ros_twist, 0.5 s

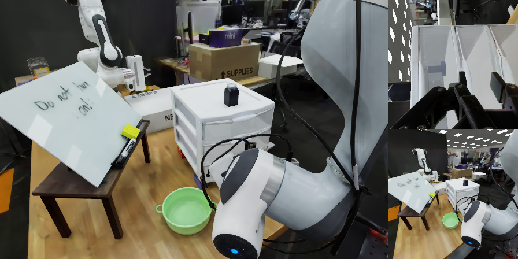R 471 34 211, 46 -87 -15, -6 14 -99, 38. Camera 204 510 594, 63 -60 -49, -70 -71 -4

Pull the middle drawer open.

twist: {linear: {x: 0.064, y: -0.057, z: -0.001}, angular: {x: 0.00, y: 0.00, z: -0.03}}
gripper: {position: 0.038}
